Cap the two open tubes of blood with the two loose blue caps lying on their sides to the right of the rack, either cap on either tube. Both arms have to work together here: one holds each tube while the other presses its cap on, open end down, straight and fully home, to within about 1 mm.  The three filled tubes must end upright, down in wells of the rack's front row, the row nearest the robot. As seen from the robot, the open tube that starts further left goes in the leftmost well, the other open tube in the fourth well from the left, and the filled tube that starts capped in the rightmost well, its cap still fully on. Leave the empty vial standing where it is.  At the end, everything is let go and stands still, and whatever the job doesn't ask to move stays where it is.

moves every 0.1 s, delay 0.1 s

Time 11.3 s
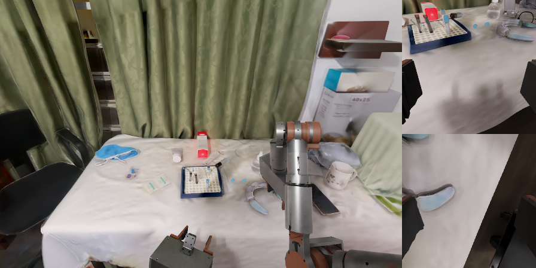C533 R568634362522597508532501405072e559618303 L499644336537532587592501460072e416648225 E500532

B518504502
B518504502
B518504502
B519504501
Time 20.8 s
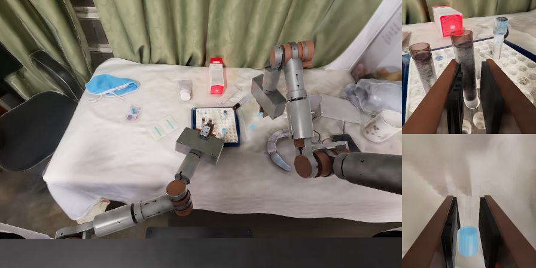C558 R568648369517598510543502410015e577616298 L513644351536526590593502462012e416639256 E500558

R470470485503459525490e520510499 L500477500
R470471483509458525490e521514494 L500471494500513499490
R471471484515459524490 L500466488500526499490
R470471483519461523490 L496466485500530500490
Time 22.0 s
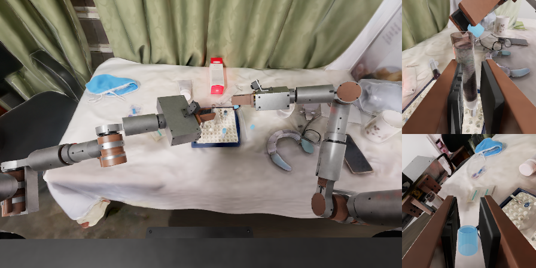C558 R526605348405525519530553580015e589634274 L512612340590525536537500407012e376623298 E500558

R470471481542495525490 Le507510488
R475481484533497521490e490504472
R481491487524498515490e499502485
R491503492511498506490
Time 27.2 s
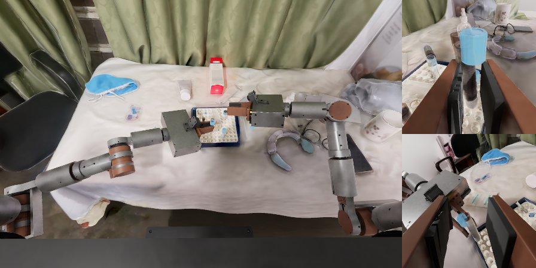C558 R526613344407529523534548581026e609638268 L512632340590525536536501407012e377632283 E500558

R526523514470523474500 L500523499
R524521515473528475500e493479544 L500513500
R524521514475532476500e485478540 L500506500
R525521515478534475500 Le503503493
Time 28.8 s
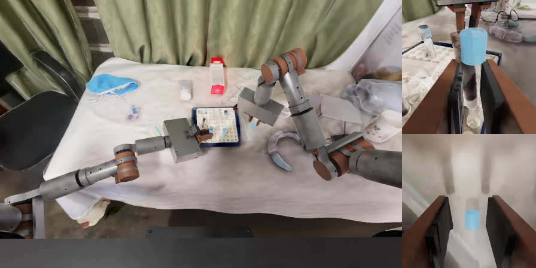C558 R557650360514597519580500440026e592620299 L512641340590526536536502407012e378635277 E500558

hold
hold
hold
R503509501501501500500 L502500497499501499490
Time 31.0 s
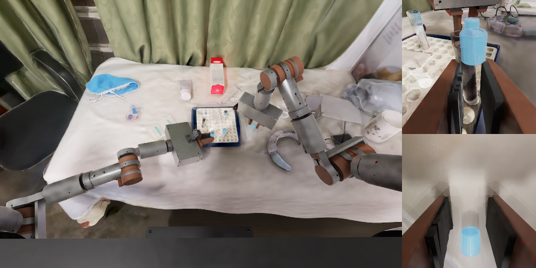C558 R559656361514597519580500440026e594622296 L513645338590526535537501407012e380636275 E500558

hold
R500500500500500500484 L499500500500500500515
R500500500500500500484 L500500500500500500515
R502499501500501500495 L495500498499500500505
R501498499500500500495 L489500497
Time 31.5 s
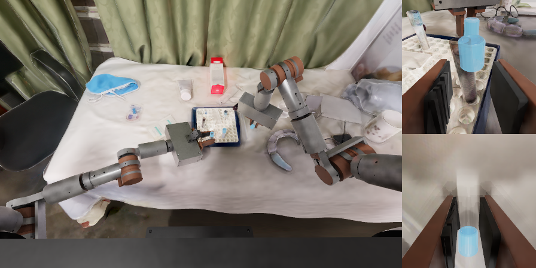C558 R559656360514597519580500440015e594622296 L513645338590526535536500407027e379636275 E500558

R500499500501500500495 L481499498
R500500500500500500505 L475498500
L475499518
L476499536
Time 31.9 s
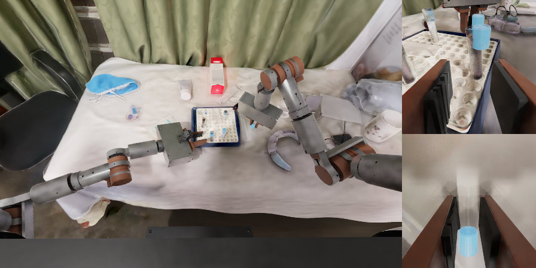C558 R559656360514597520580500440015e594622296 L505645339590526535536500407027e371633276 E500558

L483500536
L492502529500501501500
L501501516
L507501506e509503501
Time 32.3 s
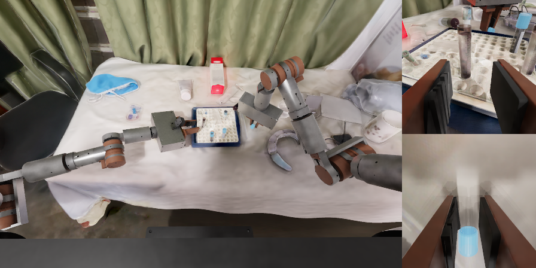C558 R559656360514597520580500440015e594622296 L499645352590526535536499407027e365626288 E500558

L506500500e508506495
L501499500
hold
hold
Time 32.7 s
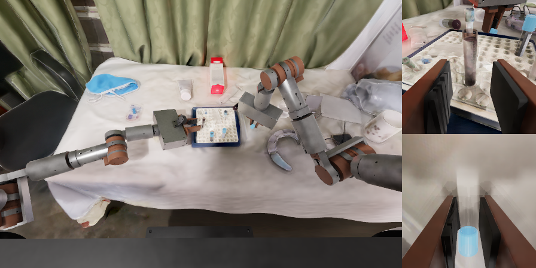C558 R559656360514597520580500440015e594622296 L501645353590526534536500407027e368626289 E500558

hold
L508501504501499501500
L516503508
L512502505
L506502501
L503502500
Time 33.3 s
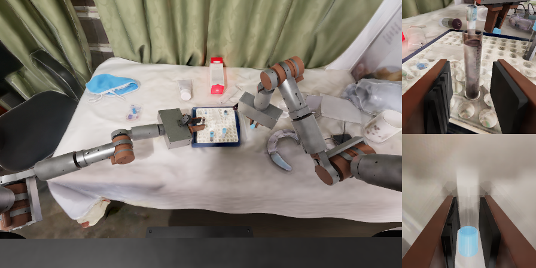C558 R559656360514597520580500440015e594622296 L505646355590527535537500407027e372628289 E500558

hold
hold
hold
hold
L499500500501500500483
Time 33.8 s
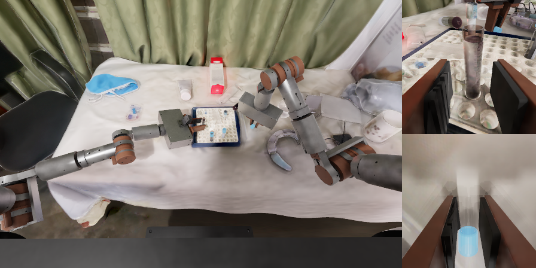C558 R559656360514597520580500440015e594622296 L505647355590527535537500407027e372628289 E500558

L499500500501500500483
L500500500500500500495
hold
hold
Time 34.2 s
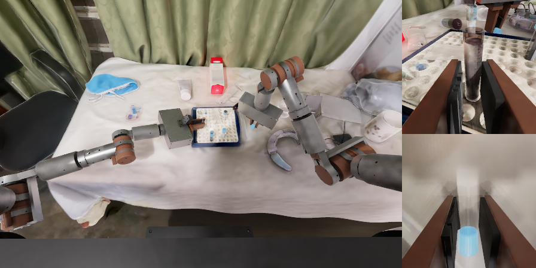C558 R559656360514597520580500440015e594622296 L505647355590526536537501407012e372628289 E500558

hold
R499493501500500500490 L500496501500500500488
R499487501 L501493502500500500488
R494474500502494504490 L500491501500500500489
R489463498503489507490 L499488500500500500489
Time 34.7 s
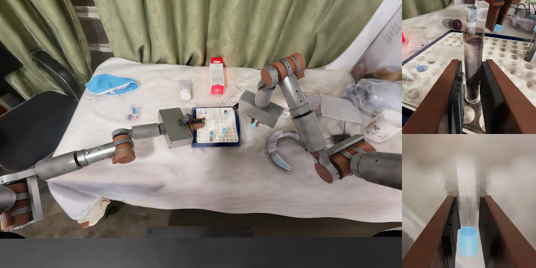C558 R558652360513597520581501441015e594621297 L505645355590527535536501407012e373627289 E500558

R476463493505475516490 L499483500500500500489
R464465488506462525490 L500478501
R464467485512462525490 L498471491
R464466486517464525490 L496466481e501508486
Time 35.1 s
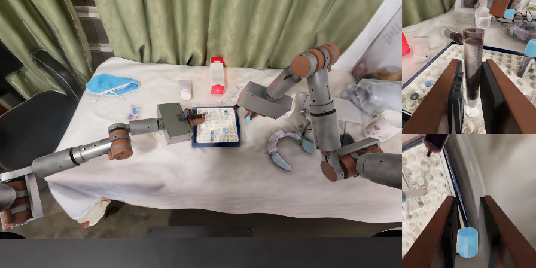C558 R545635356475593526594530483015e600622297 L505637354590527535536501407012e372627290 E500558

R463466484521465524490 L495464477e503510484
R464466486524467524490 L496463475499500498490
R464468484527470523490 L496464474
R464468485529474524490 L495465473
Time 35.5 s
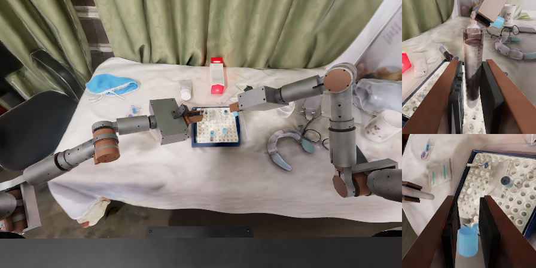C558 R528618351428563529568556547015e608630287 L503621345590527536537501407012e373630285 E500558

R463469483531477525490 L497477483
R463469484534481526490 L499489492
R463468482535485526490 L499496497
R464467484536490527490
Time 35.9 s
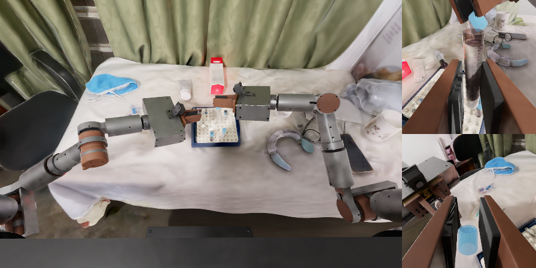C558 R511602344403515521525534591015e608636272 L501613339590526536537501407012e374631283 E500558

R471478486528494522490 Le497497504
R477488490520496518490 Le497497505
R489499495509498509490
R498506500
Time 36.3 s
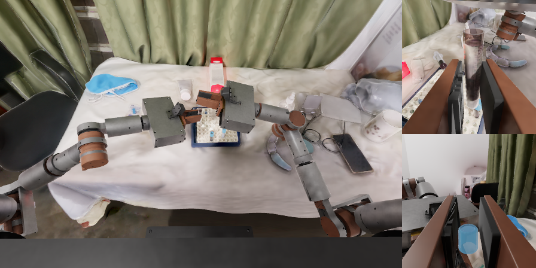C558 R500594339403479512512501599015e595638263 L501613338590526535537500407012e374631283 E500558

R501504501
hold
hold
hold
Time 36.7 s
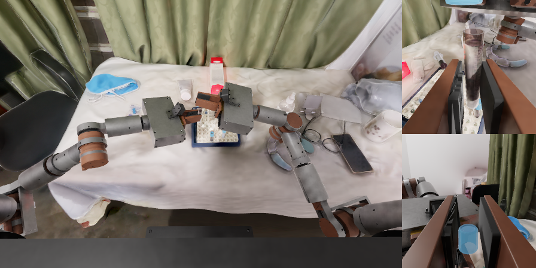C558 R500595339403478511512501599015e594638262 L501613338590526535537500407012e374631283 E500558

hold
R501504498
R502508497
R501505498
hold
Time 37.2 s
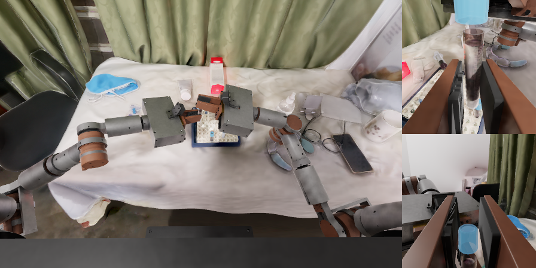C558 R500597339403478511512501599015e594638261 L501613338590526535537500407012e374631284 E500558

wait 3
R500501500
R500503500
R500503500
R500505500
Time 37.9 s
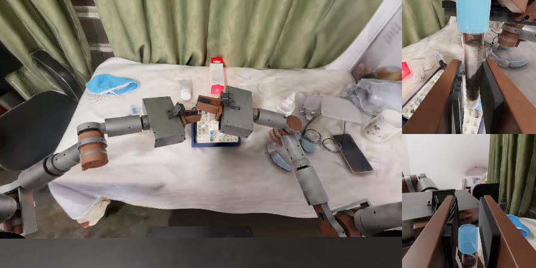C558 R501598338403478511512501599015e594638261 L501613338590526535537500407012e374631284 E500558

R500507500
R500507500
R500508501
R500508501
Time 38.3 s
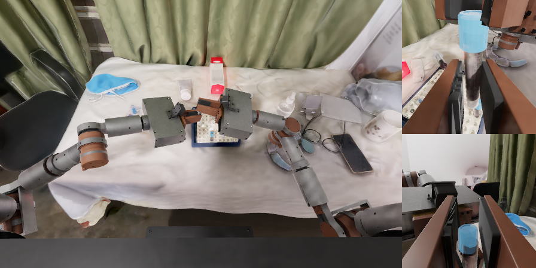C558 R501601338403478511511501599015e594638260 L501613338590526535537500407012e374631284 E500558

R500508500
R500507500
R500506500
R500506500
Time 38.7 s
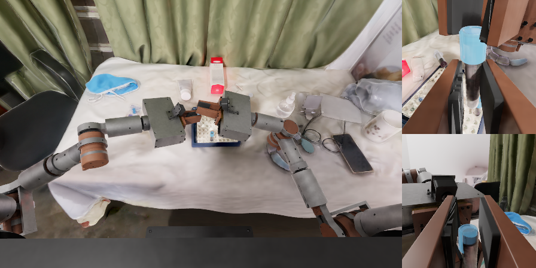C558 R501603338403478511511501599015e594639259 L501614338590527535537500407012e373631284 E500558

R499506500
R500504500
R500502500
R500500500
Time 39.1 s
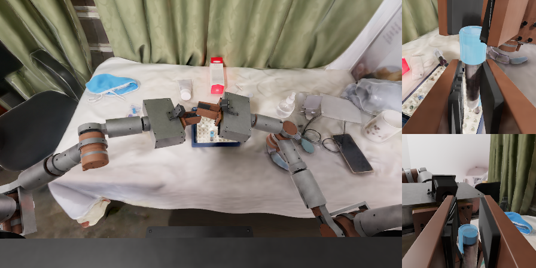C558 R501604338403477511511501599015e594639259 L501615338589528535537500407012e373631284 E500558

hold
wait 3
R500498501500500500514
R500494502500500500512
R508492500
